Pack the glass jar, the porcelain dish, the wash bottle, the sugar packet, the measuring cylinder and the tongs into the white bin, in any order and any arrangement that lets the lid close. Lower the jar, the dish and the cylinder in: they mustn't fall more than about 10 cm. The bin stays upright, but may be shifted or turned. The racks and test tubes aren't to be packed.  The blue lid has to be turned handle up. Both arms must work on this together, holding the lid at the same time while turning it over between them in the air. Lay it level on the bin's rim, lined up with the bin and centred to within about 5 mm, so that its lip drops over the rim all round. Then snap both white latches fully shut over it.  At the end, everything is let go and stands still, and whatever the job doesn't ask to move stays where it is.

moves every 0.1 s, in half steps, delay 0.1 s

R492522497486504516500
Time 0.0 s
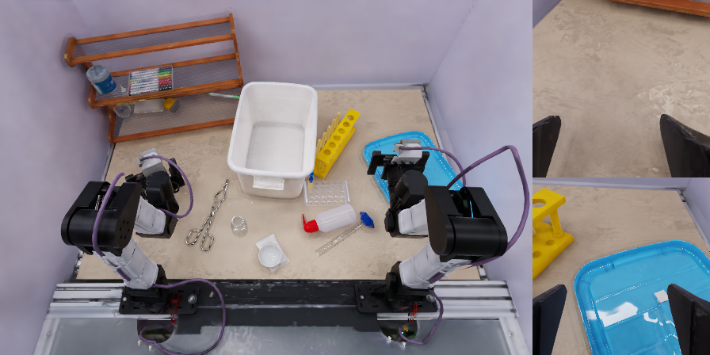C560 R590694383513504599599489488089 L412711378454528584588505547089

R481544494471510531500
R470554485461516546500
R458542482460520555500
R453526477460526557500
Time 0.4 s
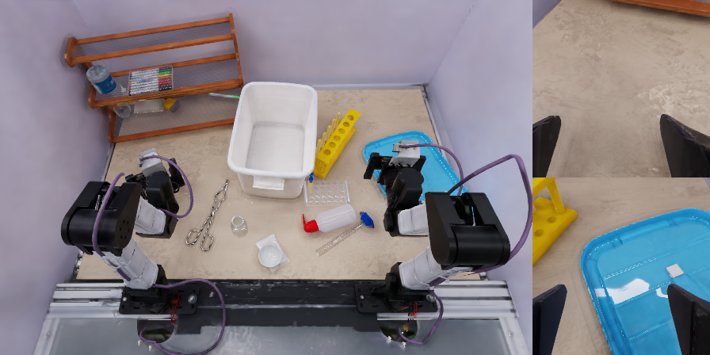C560 R587701380514522596599502485089 L412711378454528584588505547089

R452524469456530557500
R451520455453532553500
R454518445451534550500
R454514431450538544500
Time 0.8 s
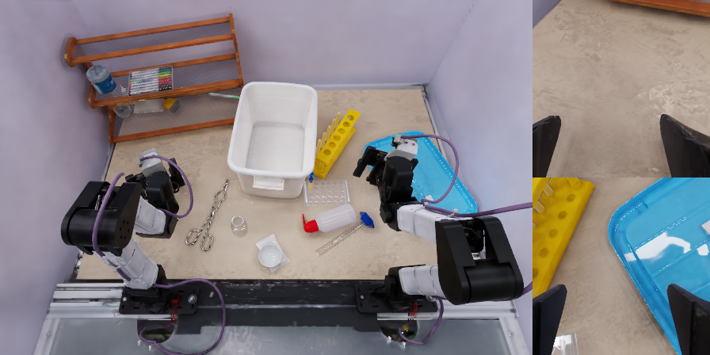C560 R578702376515544589594522473089 L412711378454528584588505547089

R457508422450540538500
R458500410449542532500
R463494399451542527500
R468486387450544524489
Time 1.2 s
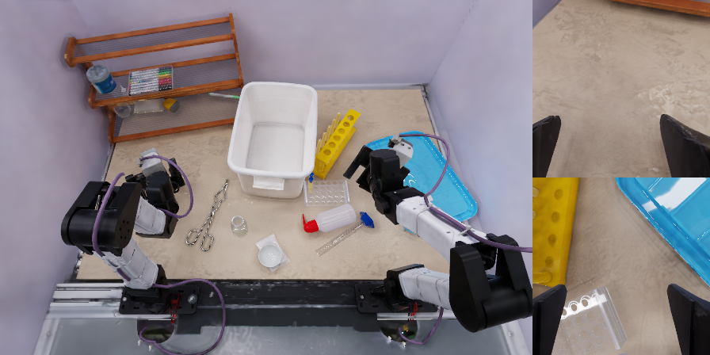C560 R568702364516567572583530453087 L412711378454528584588505547089

R471482378450546520489
R473480366447548516469
R474478356445550512476
R479476345442554506466
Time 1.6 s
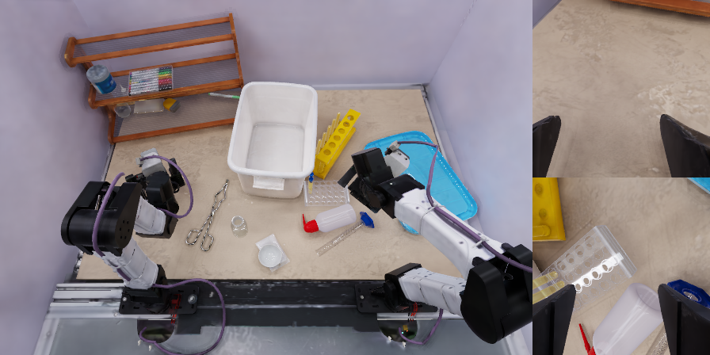C560 R559698348517584551571526434054 L412711378454528584588505547089

R482472337442558502481
R482478351447558496487
R481486365451554493500
R482510407465538492500
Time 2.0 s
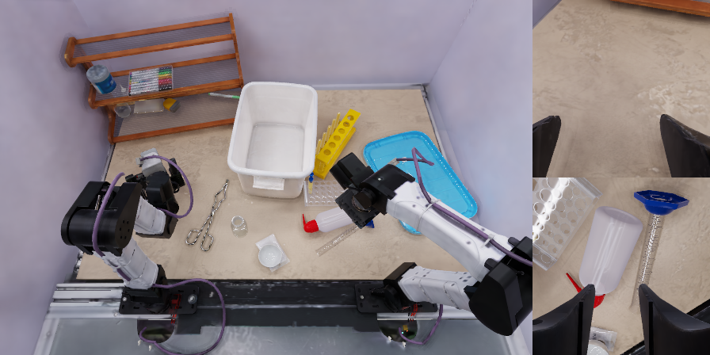C560 R552696332522593530558512419038 L412711378454528584588505547089

R480528448481524492500
R491534473489514491500
R500534480493506491500
R508526483493504491500
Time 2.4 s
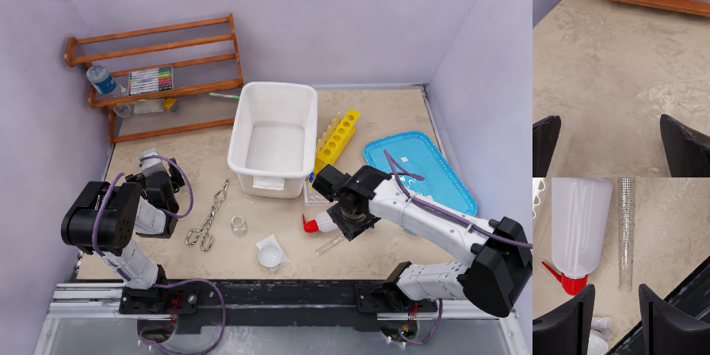C560 R549700326526594520551504414038 L412711378454528584588505547089

R509514487495502492500
R507504489497500494500
R507502489497500494500
R509502489497500494500
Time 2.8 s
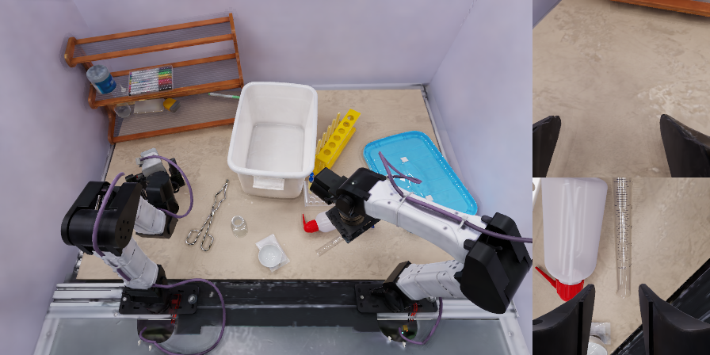C560 R549701326526594520551504414038 L412711378454528584588505547089

R511502489497500494500
R511502489497500494500
R511502489497500494500
R511500491497500494500
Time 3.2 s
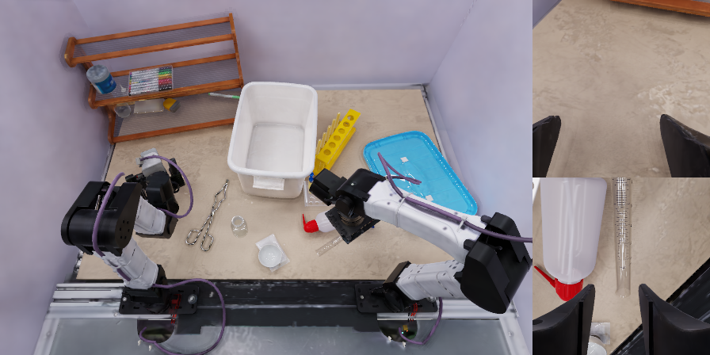C560 R549702325527594519551503414038 L412711378454528584588505547089

R510500495
R508498497
R506498499
R504500502
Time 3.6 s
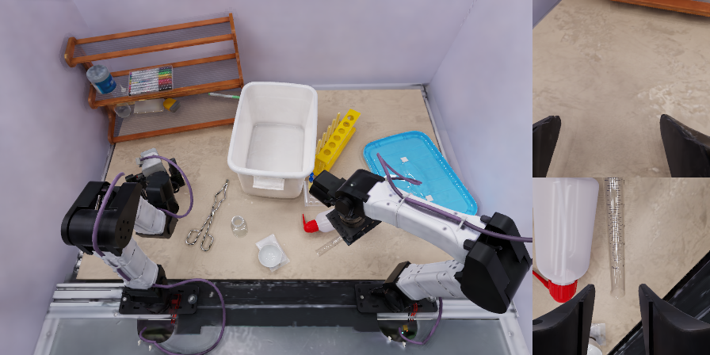C560 R550702324528594518551501414038 L412711378454528584588505547089

R502500504
R500500504
hold
R489522511504498504500 L528516495481522506500
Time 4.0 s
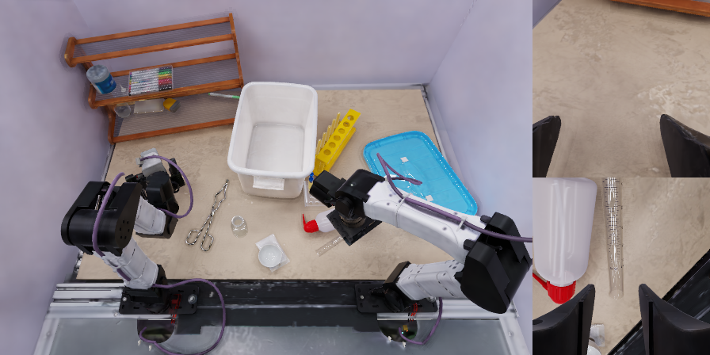C560 R550702324529594518551501414038 L412711378454528584588505547089

R476544521507496507500 L557532488461542510500
R474564521507496507500 L586530477447566516500
R472572519507496507500 L609516468443582516500
R475568515507496507500 L620500457445594514500
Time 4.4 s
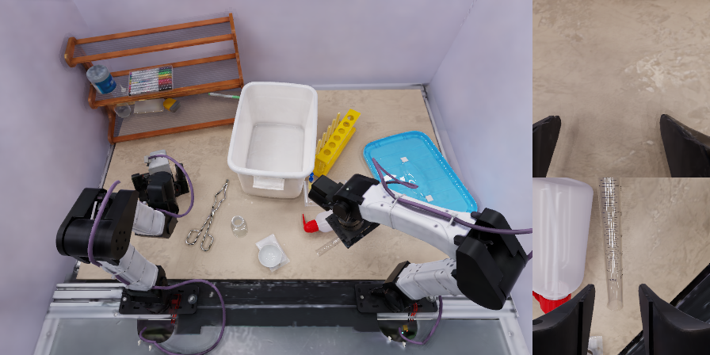C560 R550711324530594517551499414038 L422715374475545586597518519089

R479562512507498507500 L625494448445600514500
R483550510505498508500 L627484432449604512500
R487542507505498506500 L632478417452608507500
R487526507505498506500 L630466397458610503500
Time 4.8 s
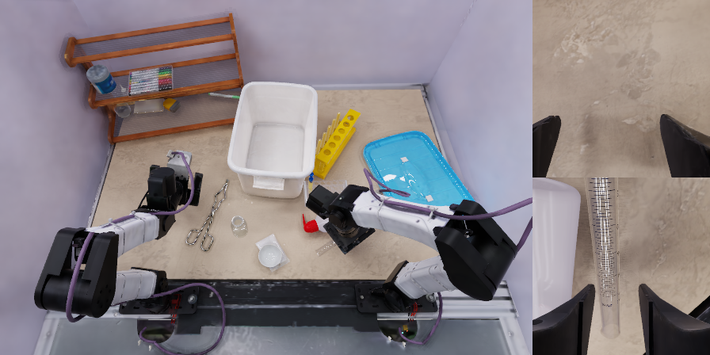C560 R550719323531594517552499414038 L437711367507560580595521476089

R489514505502498504500 L626456386462610498500
R489504507 L623444372467610492494
R489502507 L620434360470610487494
R489500507502500504462 L611424355476608481492
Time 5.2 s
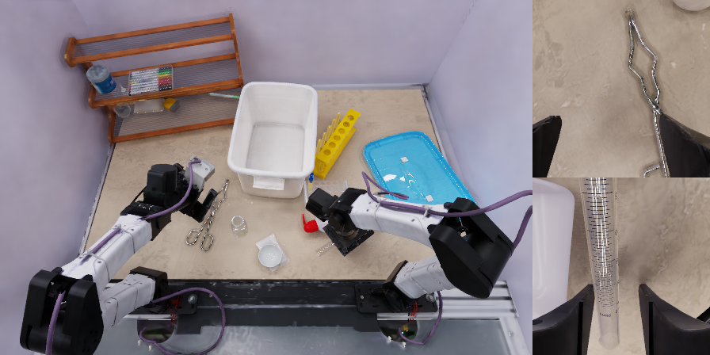C560 R550720323531594517552499414032 L455702351547570555568511427083

R489500507502500504462 L605418352481606476500
R489500507502500504474 L593424373487592475500
R489500507502500504481 L587432394493580475500
R492490505502500502481 L570464442498554480500
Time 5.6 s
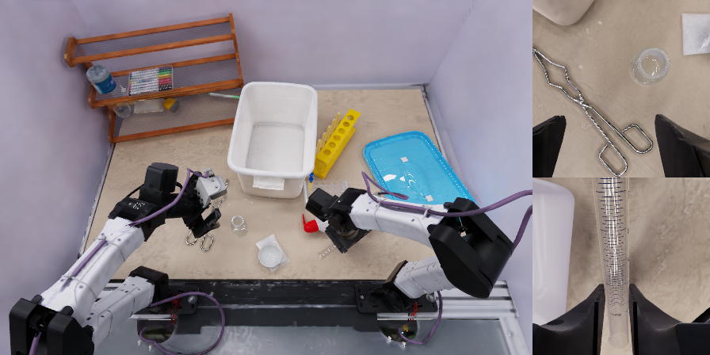C560 R550720323531594517552499414019 L468694335570567527534502406080

R494480503500500500481 L557488484502532486500
R503450494496498498490 L541504504503516492500
R515422486493498495490 L531512511503510494500
R513378493496496498490 L522510502502508496500
